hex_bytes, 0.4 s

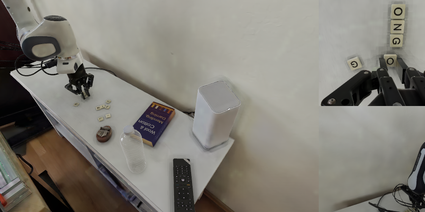R -368 541 644, -1 100 -2, 64 2 77, 18. Camera 563, -2 70 72, 100 3 0

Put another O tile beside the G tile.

8107FF7FF800800800FF0
